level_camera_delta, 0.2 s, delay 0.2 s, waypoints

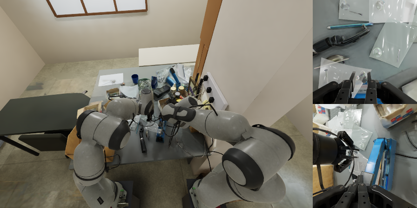R 20 860 559, -47 85 23, 87 49 -5, 0. L -84 978 634, 1 100 -1, 19 0 98, 26. Camera 1082, -3 77 64, 100 3 0

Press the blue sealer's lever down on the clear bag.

R500500500500501500499 L516502500500489500474
